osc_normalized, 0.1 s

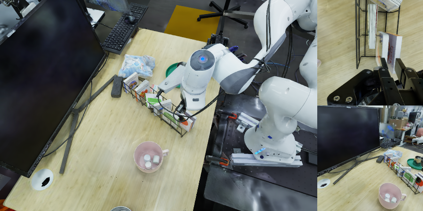R 358 14 178, 7 -10 -99, -41 -91 6, 20. Camera 319 494 972, 17 -49 -85, -95 -32 0

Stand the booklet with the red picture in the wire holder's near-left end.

[-0.007, 0.004, -0.004, 0.000, 0.000, 0.000, 0.55]
